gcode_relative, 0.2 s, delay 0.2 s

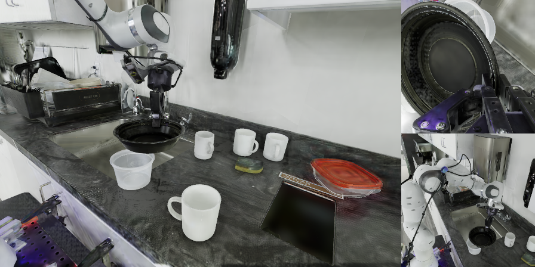R 443 -52 292, -40 -28 -87, 73 48 -49, 12. Camera 24 -474 499, 79 49 -37, 55 -83 7

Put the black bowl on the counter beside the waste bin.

G91 G1 X9.1 Y-25.5 Z-5.4 A0.0 B0.1 C6.3 S0.0
